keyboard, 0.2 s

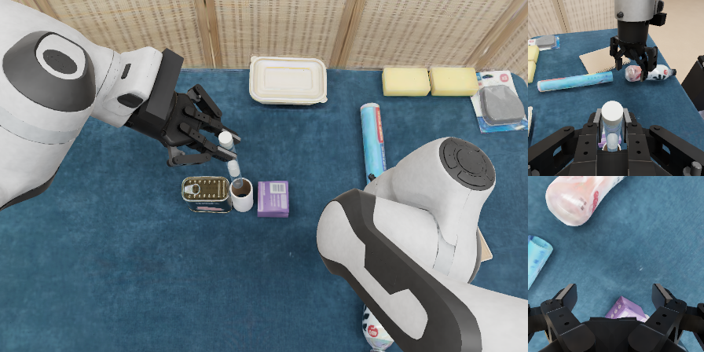R 159 717 172, -21 98 1, -78 -16 -60, 85. L -52 559 268, 76 63 -14, -18 1 -98, 21. Camera 862, 1 93 36, 100 -1 0

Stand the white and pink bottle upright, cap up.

R> d41 f5 s36 k1 e13 j3 L> a1 f2 x21
